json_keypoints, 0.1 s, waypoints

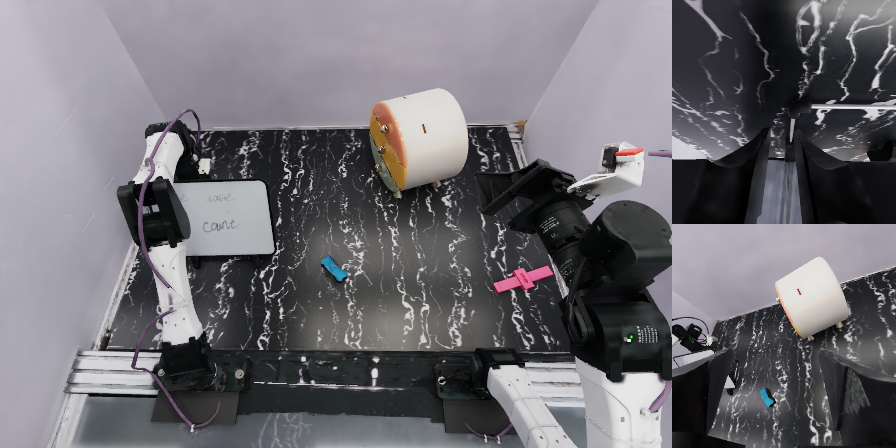R 236 -250 419, 98 16 -10, 9 -88 -46, 87. L 403 403 30, -16 -1 -99, 6 -100 0, 25. Camera -101 -6 865, 50 3 -87, 3 -100 -2
{"right": {"points": [118.2, -268.9, 430.5, 231.0, -202.7, 443.7, 241.2, -297.4, 394.0]}, "left": {"points": [423.2, 404.4, 148.1, 404.9, 380.7, 29.7, 402.0, 425.7, 29.8]}}

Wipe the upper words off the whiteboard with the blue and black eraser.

{"right": {"points": [118.1, -268.8, 430.7, 230.9, -202.7, 444.1, 241.2, -297.3, 394.3]}, "left": {"points": [438.5, 361.3, 165.7, 417.6, 336.7, 47.8, 414.6, 382.8, 47.8]}}
